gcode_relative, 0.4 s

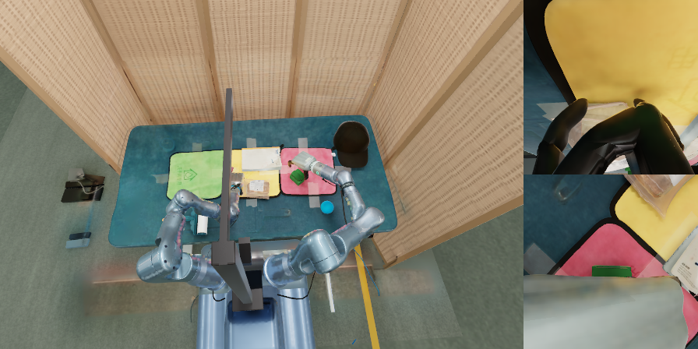R 489 -254 88, -18 21 -96, 76 65 0, 89, tips -17 80 132, -25 154 137, -35 86 99, -47 84 79, -64 80 72. L 449 28 21, -5 -49 -87, 99 -11 0, 44, tips 30 92 115, 50 131 130, 46 83 83, 57 81 65, 70 83 52. Camera -168 -48 1265, 48 -2 -87, -5 -100 0

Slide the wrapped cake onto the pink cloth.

T1 G91 G1 X0.0 Y0.0 Z0.0 A0.0 B0.0 C0.0 S86.5
T2 G91 G1 X-5.3 Y-52.5 Z-0.3 A-1.8 B0.2 C3.1 S42.0
